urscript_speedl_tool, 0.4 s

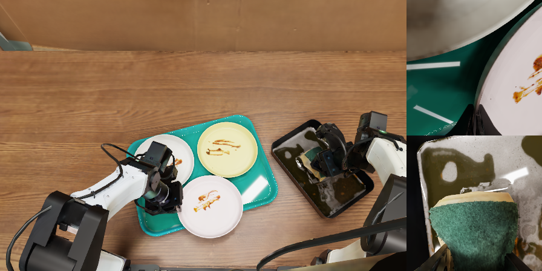R 324 847 326, -31 92 24, 89 18 43, 38. L -79 882 205, 38 92 -13, 92 -36 14, 3. Camera 915, -1 90 44, 100 1 0

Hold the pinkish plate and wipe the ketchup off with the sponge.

speedl(in_tool([0.010, -0.263, 0.019, -0.08, -0.17, 0.30]), a=5) # right
rq_move(179) # right
speedl(in_tool([0.000, 0.000, 0.000, 0.00, 0.00, 0.00]), a=5) # left
rq_move(255) # left
